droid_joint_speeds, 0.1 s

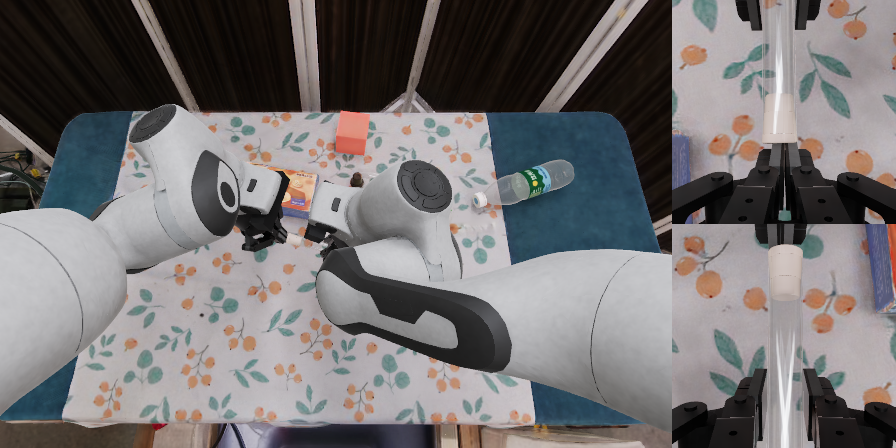R joints -46 20 67 -142 -2 161 -102, 470 -5 134, 8 35 -94, 97 -23 -1, 19. L joints -14 11 3 -131 -33 136 74, 491 91 134, -10 -36 -93, -97 25 1, 1. Camera 235 -23 852, 36 1 -93, 2 -100 0

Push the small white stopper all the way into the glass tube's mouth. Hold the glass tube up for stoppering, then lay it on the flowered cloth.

[0.00, 0.00, 0.00, 0.00, 0.00, 0.00, 0.00, 0.99, 0.00, 0.00, 0.00, 0.00, 0.00, 0.00, 0.00, 0.99]
